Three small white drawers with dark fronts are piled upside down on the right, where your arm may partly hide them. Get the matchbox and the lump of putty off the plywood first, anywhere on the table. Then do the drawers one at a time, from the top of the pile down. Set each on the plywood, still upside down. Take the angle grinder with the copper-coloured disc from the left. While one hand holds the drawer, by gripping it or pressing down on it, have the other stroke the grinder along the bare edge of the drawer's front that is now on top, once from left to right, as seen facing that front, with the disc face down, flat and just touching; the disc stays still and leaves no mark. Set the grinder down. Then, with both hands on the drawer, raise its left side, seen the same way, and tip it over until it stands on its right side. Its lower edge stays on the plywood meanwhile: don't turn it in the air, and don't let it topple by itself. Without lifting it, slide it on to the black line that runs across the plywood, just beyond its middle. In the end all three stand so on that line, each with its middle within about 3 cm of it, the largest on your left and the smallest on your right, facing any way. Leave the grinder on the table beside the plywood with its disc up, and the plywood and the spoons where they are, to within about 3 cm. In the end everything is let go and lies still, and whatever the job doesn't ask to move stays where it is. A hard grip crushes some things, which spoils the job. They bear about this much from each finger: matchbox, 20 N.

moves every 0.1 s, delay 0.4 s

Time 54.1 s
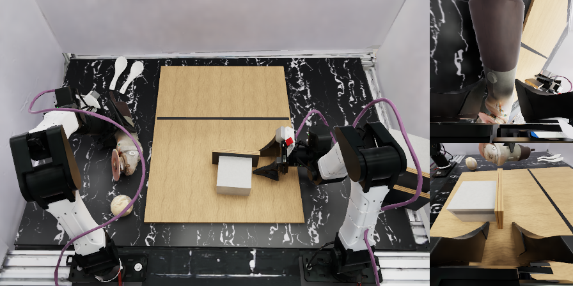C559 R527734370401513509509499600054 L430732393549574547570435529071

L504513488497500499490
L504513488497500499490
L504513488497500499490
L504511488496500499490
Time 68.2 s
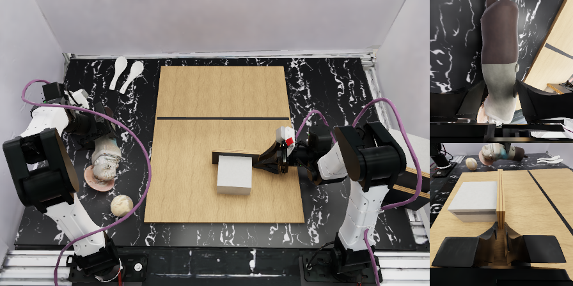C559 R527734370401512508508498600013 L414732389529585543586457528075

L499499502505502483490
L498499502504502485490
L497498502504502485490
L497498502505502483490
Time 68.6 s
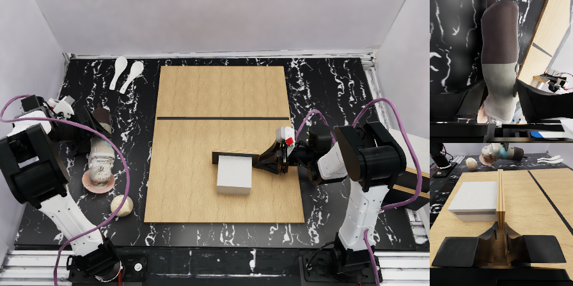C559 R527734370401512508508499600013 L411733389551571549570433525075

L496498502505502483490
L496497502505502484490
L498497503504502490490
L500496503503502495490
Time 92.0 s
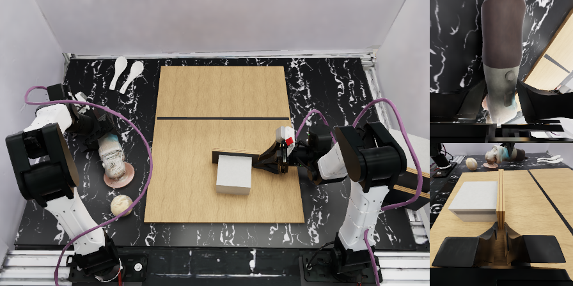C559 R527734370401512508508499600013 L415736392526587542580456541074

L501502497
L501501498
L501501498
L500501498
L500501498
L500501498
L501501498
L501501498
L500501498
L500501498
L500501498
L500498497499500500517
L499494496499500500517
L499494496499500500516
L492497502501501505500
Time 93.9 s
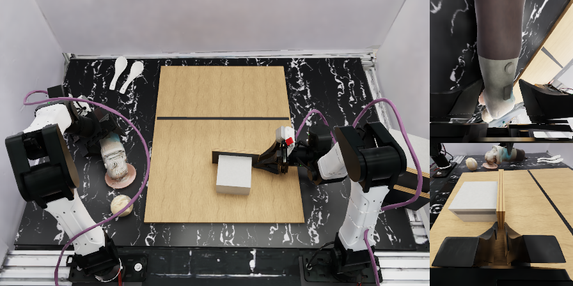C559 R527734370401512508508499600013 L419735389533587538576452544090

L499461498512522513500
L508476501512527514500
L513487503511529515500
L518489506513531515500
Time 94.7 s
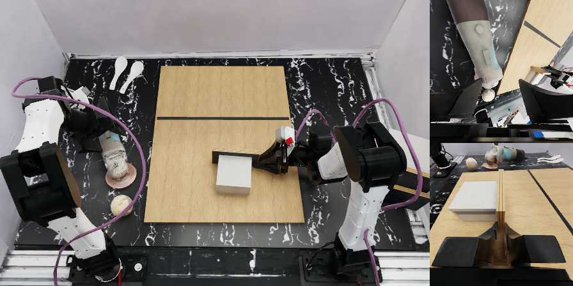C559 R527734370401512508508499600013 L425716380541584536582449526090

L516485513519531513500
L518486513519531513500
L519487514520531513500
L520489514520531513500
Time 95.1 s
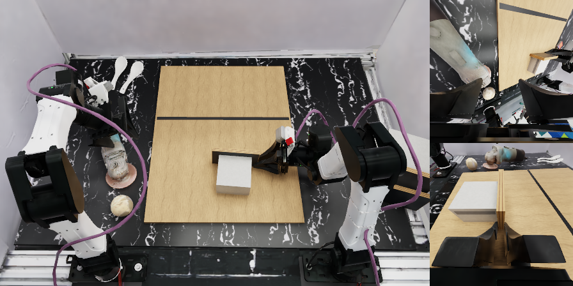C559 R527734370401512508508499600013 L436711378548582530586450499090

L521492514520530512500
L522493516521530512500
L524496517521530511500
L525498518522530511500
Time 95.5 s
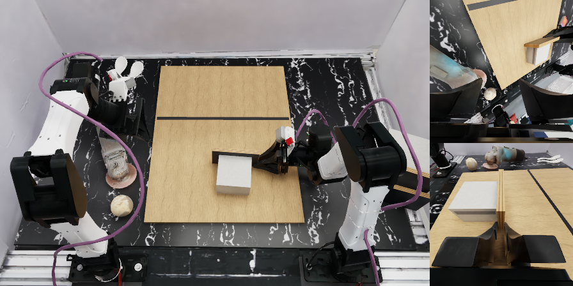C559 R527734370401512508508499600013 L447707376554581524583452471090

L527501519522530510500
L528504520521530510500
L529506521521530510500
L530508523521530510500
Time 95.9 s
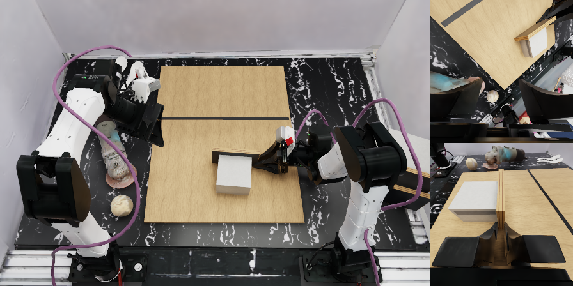C559 R527734370401512508508499600013 L458705373558580516573458446090

L531512523520530510500
L532513523520529509500
L532512524521529509500
L532512524521529509500
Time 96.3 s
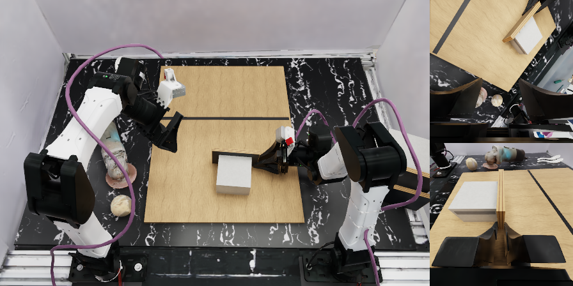C559 R527734370401512508508499600013 L469703371560579509556466424090

L521510527519522508500
L518511527519520508500
L516512526519518508500
L517512526519519508500
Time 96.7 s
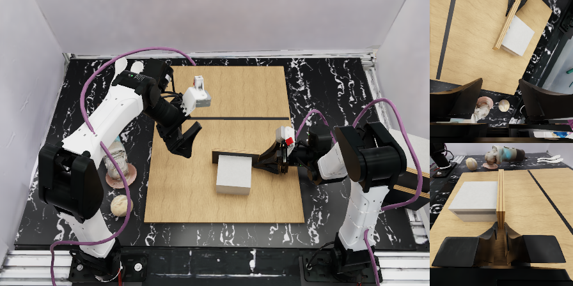C559 R527734370401512508508499600013 L481704369561579499533473410090

L514512527517515508500
L511512528517513508500
L508512528516511508500
L508512528517511508500
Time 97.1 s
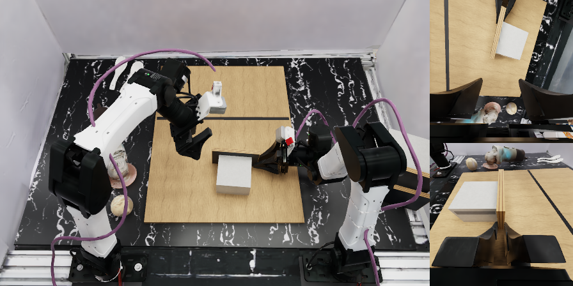C559 R527734370401512508508499600013 L489704368560580493517479404090

L509512527516511508500
L508512527516511508500
L507512528516510507500
L508512528516510507500
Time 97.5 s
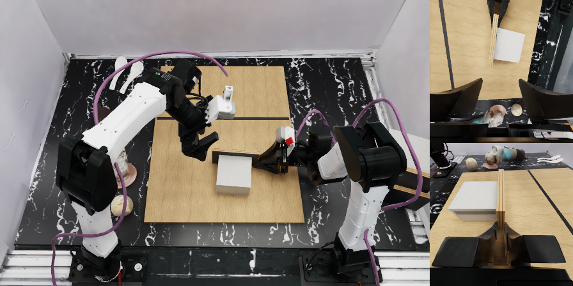C559 R527734370401512508508499600013 L493705367559580490507483402090

L506512528515509507500
L504512529515507507500
L501512529514505507500
L499512528514504507500
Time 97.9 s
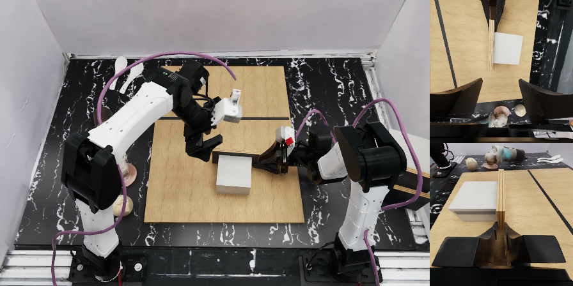C559 R527734370401512508508499600013 L496705367558581488499485401090

L499512528514504507500
L500512528514504506500
L500511526513503506500
L499507522511502505500
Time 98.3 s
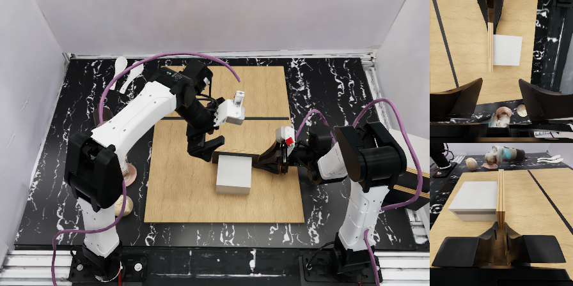C559 R527734370401512508508499600013 L498705367557581487496487401090

L498502516509501504500
L497499510506500502500
L497500505503500501500
L498500501
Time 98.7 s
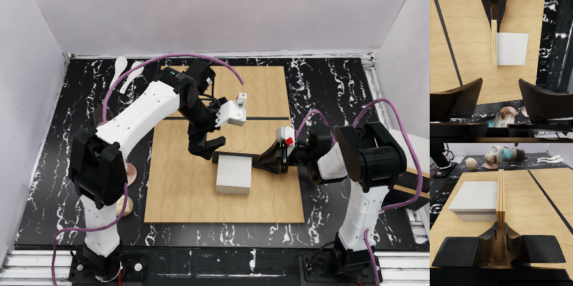C559 R527734370401512508508499600013 L498708371554583490493492401090

L498500498
L499500498
L499500497
L499500497
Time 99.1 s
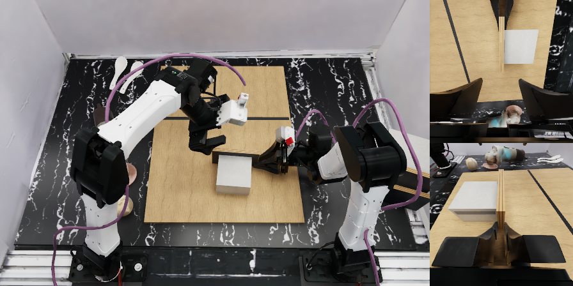C559 R527734370401512508508499600013 L498708374552585495492499400090

L499500497
L499500497
L499500497
L499500498
L499500497
L509512496499500500460
L516521495498500500460
L520527496499500500463
L522527498500500500489
L520527502500500500493
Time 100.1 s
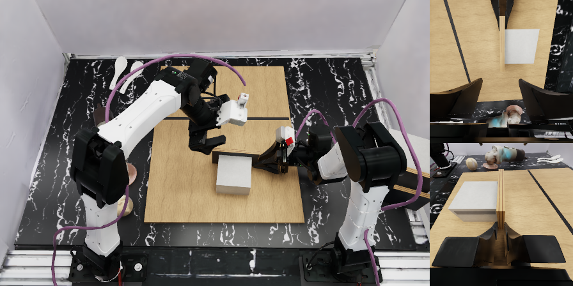C559 R527734370401512508508499600013 L498708374552585495492499400084

L516526504
L513524505
L510521503
L509519502
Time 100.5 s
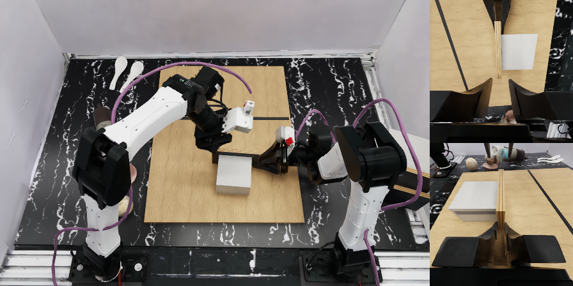C559 R527734370401512508508499600013 L502713372552585494490499400041

L508519502
L507519503
L507520502
L505519502
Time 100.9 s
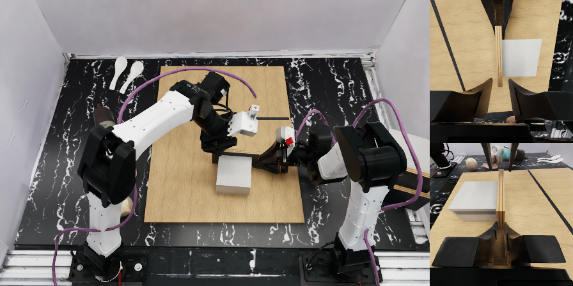C559 R527734370401512508508499600013 L506717372553585494490499400041

L504516502
L502514502
L501512502
L501512502
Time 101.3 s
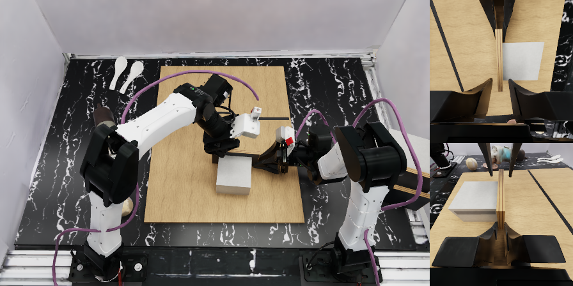C559 R527734370401512508508499600013 L507720372554584494490499400041

L501512501
L500511501
L500508500
L500502501
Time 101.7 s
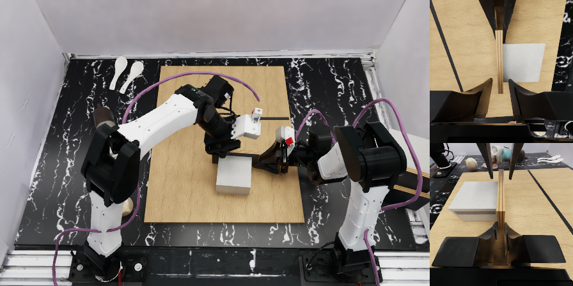C559 R527734370401512508508499600013 L508720372554584494490499400041

hold
hold
hold
hold
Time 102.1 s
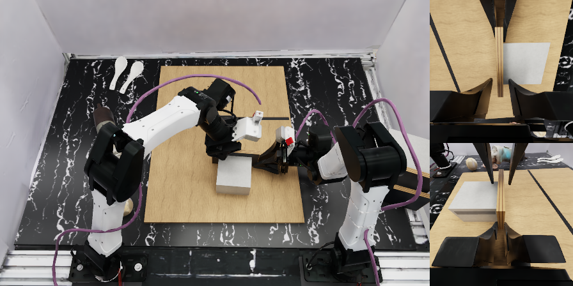C559 R527734370401512508508499600013 L508724372552585494491498400041

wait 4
R501500500500500499508 L500499500500500499460
L500498500500500499460
L500499500500500499475
L500498500500500499489
L500499500500500499488
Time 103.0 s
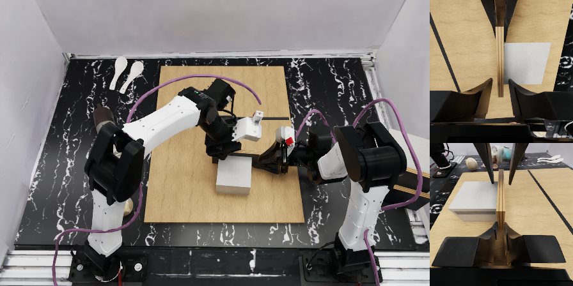C559 R527734370401512508508499600013 L508724373551586494491498400033

L500499500500500499488
R499499498499500499500 L503496503501500495490
R498498496498499499500 L505494505503501490490
R497492496499499498500 L502492505504502484490
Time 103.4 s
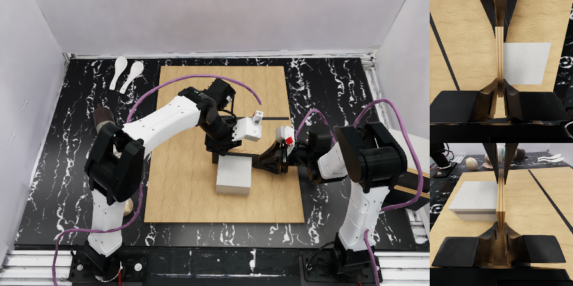C559 R527734370401513508508499600013 L508724373552585494491498400013

R495486496500499498500 L500489505505502478490
R493481496501499497500 L496488505505503474490
R491480496501498497500 L495488504505504474490
R489482495501498497500 L494489504506504474490
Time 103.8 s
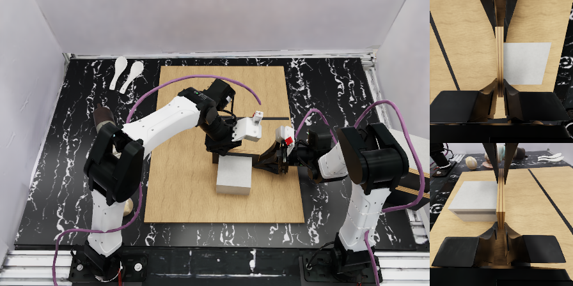C559 R527734370401514508508499600013 L508724372553585495491499400013

R488483495501497498500 L494490503506504475490
R486484495502497498500 L493490503507504475490
R485485495501497497500 L493490503507504476490
R483485495501497497500 L492490503508504476490
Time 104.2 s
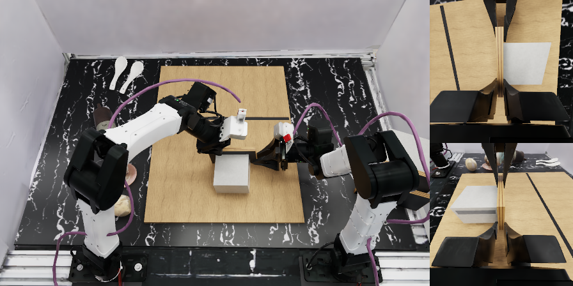C559 R526727370402517509509495599013 L505722372568573497492503400013

R482486495501497497500 L491490503509505476490
R480487495502497497500 L490491502509504476490
R481489495502497497500 L490492502508504478490
R484493496501498498500 L494492503508503483490
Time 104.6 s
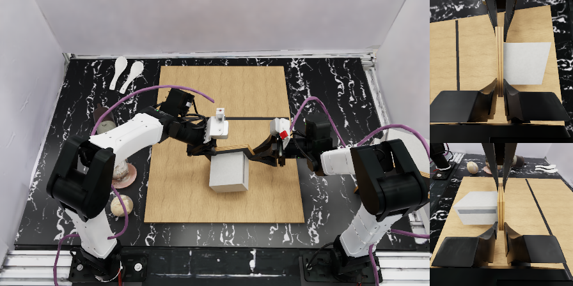C559 R523721370402519509507491599013 L501720372582557499494506400013

R486495497501498498500 L495493502507503486490
R487497498 L495494502506502489490
R487496498501497499500 L495494501505502490490
R489497498 L495496500504501492490
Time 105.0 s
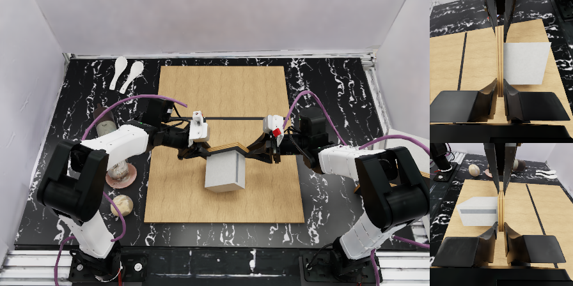C559 R519716369402521507505487599013 L497720371591541499494510401013

R489497498501498499500 L495498498502501493490
R490497497501498500500 L495500497501501494490
R490497498 L495501496500501495490
R492498498 L496501496499501497490
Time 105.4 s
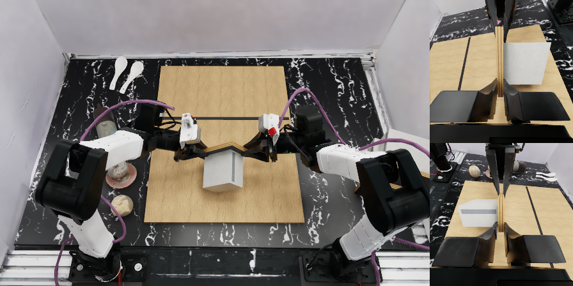C559 R516714369403522507503485599013 L495720371595531499495513401013

R493498498 L496501497
R493499498 L497501497
R493499498 L497501497
R493499498 L497501497
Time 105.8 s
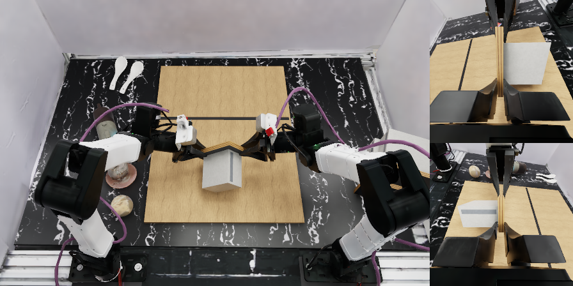C559 R515713369403523506503484599013 L494720371596527500496514401013

R493499498 L497501497
R494499498 L498501497
R496499498 L499501497
R497500499 L500500497
R498500499 L501501497
R498500499 L501500497
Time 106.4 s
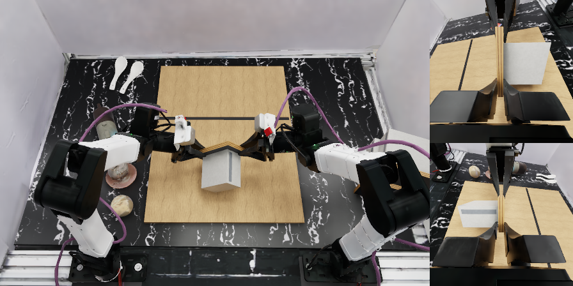C559 R514713369403523506503484599013 L493720371597526500496514401013

L501500497
L501500498
L501501498
L501500498
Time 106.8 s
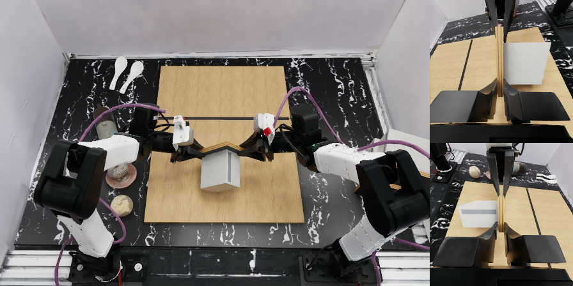C559 R513713368403523506502484599013 L493720371597525500496514401013

L501500498
hold
hold
R500504497498500495490 L499501499500501500514
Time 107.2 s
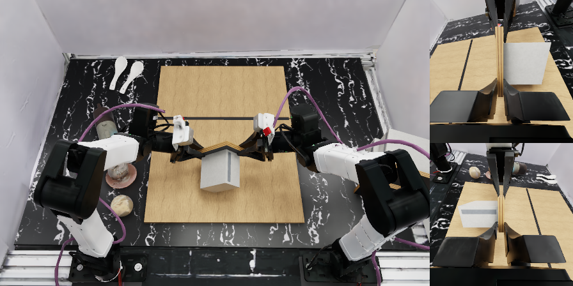C559 R513713369403523506502484599013 L492720371597525500496514401013

R500509494494501491490 L497501500501501499500
R497508493495501486490 L494501500502500499496
R496508492495502482490 L492504501503499499488
R494507491497503479490 L490506502505498500491
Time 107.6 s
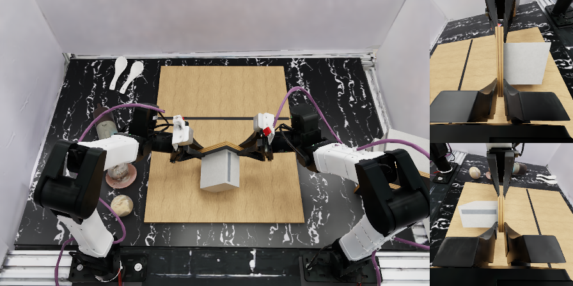C559 R513713369403523506502484599013 L492720371597525500496514401013

R494506491498503478490 L490507502505497501500
R494507491499503478490 L490508502506496501500
R494507492500502478490 L490509502506496502500
R495508492500502478490 L490509502506495502500
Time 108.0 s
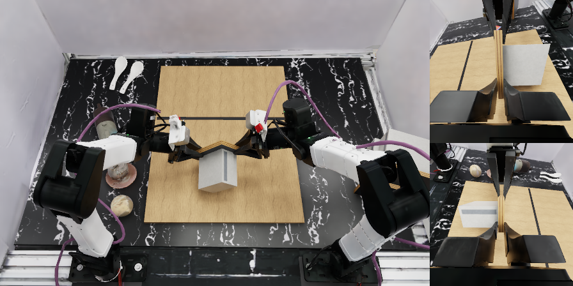C559 R510711369405530504499485599013 L491719370598522499496513401013

R495508493500502478490 L490510503505495502500
R496509494500502478490 L490510504505495502500
R496509494499502478490 L491511504505495502500
R497510494499501479490 L491511505505494502500
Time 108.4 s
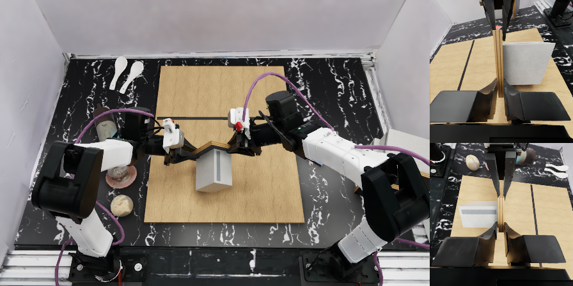C559 R504709368411546506498483599013 L488720370598520501498515401013

R497510495499501479490 L491511505505494502500
R498511495499501479490 L491512505504494502500
R498511494499502478490 L491512506503494502500
R498510495500502479490 L492513506502494502500
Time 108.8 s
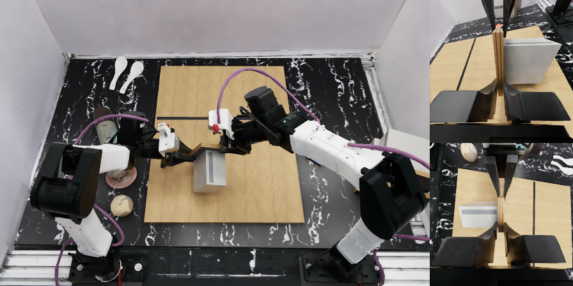C559 R499708367421560507494481598013 L485722370598519504501518402013

R498510495500502479490 L492513506502494502500
R504509496499502484490 L494511506502494502500
R505508498499502487490 L495511506502495502500
R506507499499502489490 L496510506501495502500
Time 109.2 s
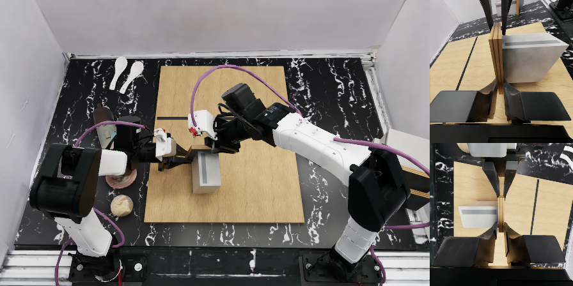C559 R493707366432572508490480598013 L483724369598518507504521402014

R504506499499502489490 L495511506500495502500
R504505500499502491490 L495511506500495503500
R503504501500502493490 L496510505499495503500
R503502502500501495490 L496510505499496503500
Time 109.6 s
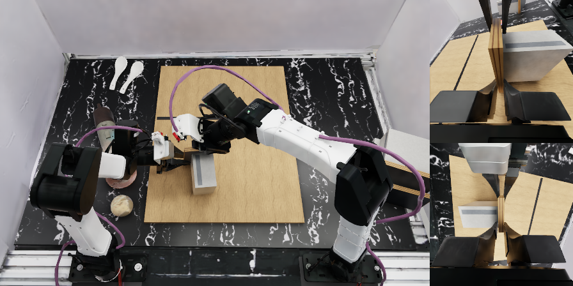C559 R489708365441580509487480597013 L481726369598517510506521402014

R502502503500501496490 L496511504499496503500
R503501503500501497490 L496510504499496503500
R504501503 L496510504499496503500
R504501502 L497510504499496503500
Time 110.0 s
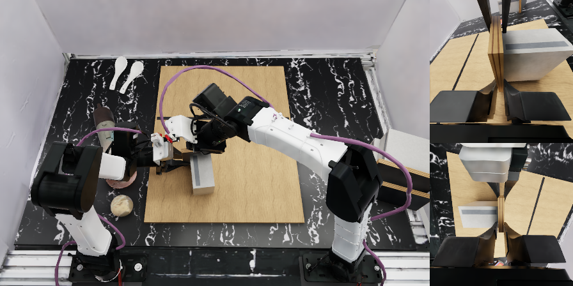C559 R488708365446583509486480597013 L481727369598517511507521402014

R504501502 L497510504499496503500
R504501502 L497510504499496503500
R504501502 L497510504499496503500
R504501502 L497509504499496503500
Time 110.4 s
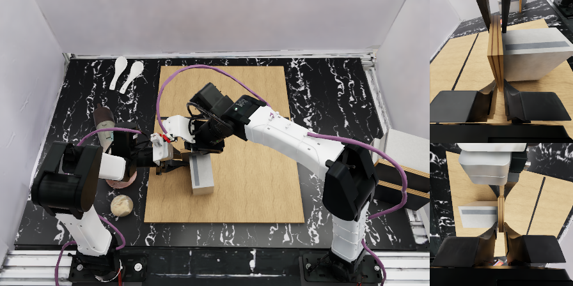C559 R487708365447584509486481597013 L481727369598517511507521402014

R504501502 L497509504499496503500
R504501502 L497509504499496504500
R504501502 L497509504499496504500
R504501502 L497509504498496504500
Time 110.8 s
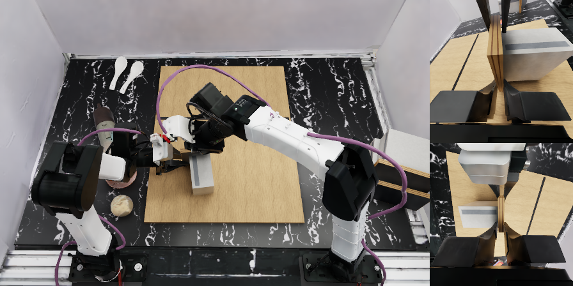C559 R487708365447584509486481597013 L481727369598517511507521402014

R504501502 L497509504498496504500
R504501502 L497509504498496504500
R504501502 L497509503498497503500
R504501502 L497508503498497503500
R504501502 L497508503498497503500
R503501502 L497508503498497503500
R503501501 L497508503498497503500
R503501501 L497508503498497503500
R503501501 L497508503498497503500
R502501500 L497508503498497503500
R502501500 L497508503498497503500
L497508503498497503500
R502501500 L497508503498497503500
L497509503498497503500
L497508503498497503500
L497508503498497503500
L497508503498497503500
L497509503498497503500
L497509503498497503500
R509489498500503500533 L497502503498497503495
R517477496500505500533 L497496503498497503495
R526468495499510501529 L497496503498497503495
R530456495501514506500 L497496504499497503506
R523454498502514509500 L498496504499497502500
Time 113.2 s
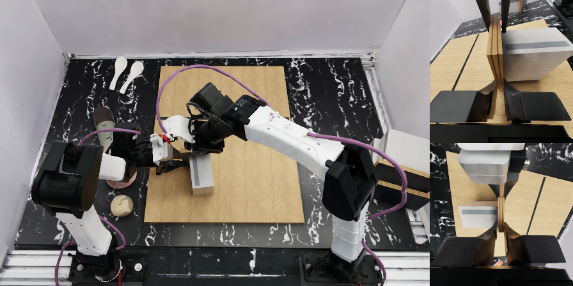C559 R487708365448585509486481597014 L481727369598516511507521403014

R527462499502518511500 L504495509500497502500
R531477498500522510500 L510494515500497501500
R537490498499526509500 L518494522500496501500
R537488502501529511500 L525493529500496501500
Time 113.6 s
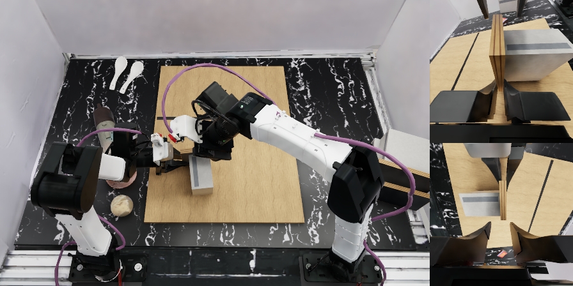C559 R496705364454588512492482598045 L481728369598518512508521402013

R535482505503530513500 L529492534500496500500
R533479507504530514500 L530492537500495500500
R532480508504530514500 L530492539501494499500
R533484507504530513500 L530491540501493499500
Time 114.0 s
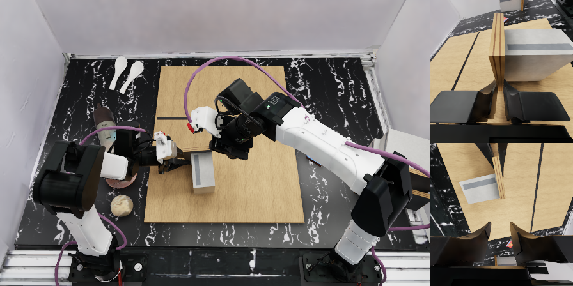C559 R508700362457588521512483598045 L483728371598519512508520402013

R500500500500500500500 L500500500500500500500
R500500500500500500500 L500500500500500500500
R492501501500496500500 L492500491
R496498500501499503500 L495499493
